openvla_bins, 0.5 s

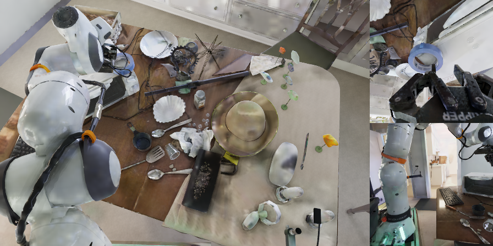R -323 -259 967, -2 6 100, -100 -1 -2, 44. Camera 1038, 0 -46 -89

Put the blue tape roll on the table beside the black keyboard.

126 117 132 131 130 128 127
